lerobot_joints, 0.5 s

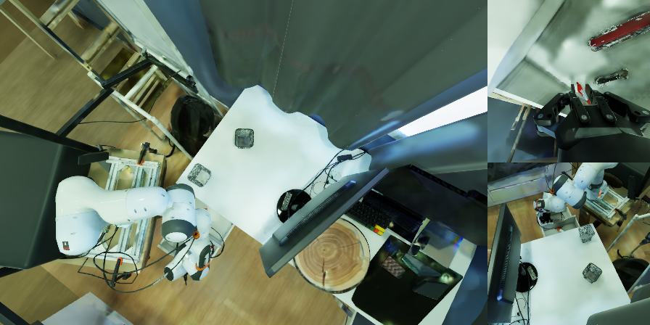R joints 17 88 -36 -115 139 119 -145, 371 -220 -215, 39 16 -91, -39 92 0, 31. Camera 543 128 1143, -2 16 -99, 99 13 0
{"j1.pos": 17.0, "j2.pos": 88.2, "j3.pos": -36.1, "j4.pos": -114.5, "j5.pos": 138.8, "j6.pos": 119.2, "j7.pos": -145.0, "grip.pos": 35}

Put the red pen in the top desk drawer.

{"j1.pos": 16.7, "j2.pos": 87.9, "j3.pos": -34.4, "j4.pos": -112.4, "j5.pos": 138.6, "j6.pos": 122.9, "j7.pos": -144.4, "grip.pos": 35}
